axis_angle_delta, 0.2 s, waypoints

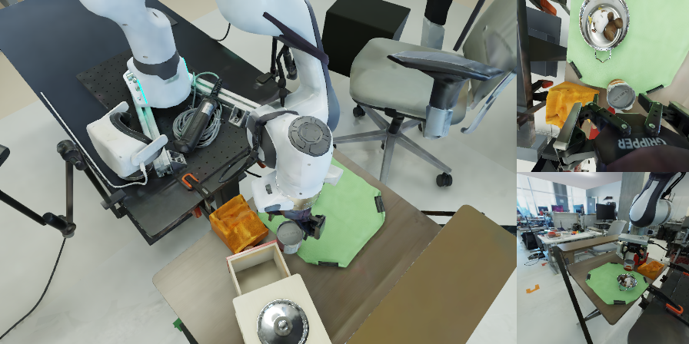R 539 -12 67, -3 0 -100, 95 31 -3, 88. Camera 760 -299 810, -43 37 -82, 65 76 0

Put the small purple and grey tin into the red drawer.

position: 0.9 -0.3 -1.4; rotation: -0.14 -0.93 0.34 1.8; gripper: 8.9
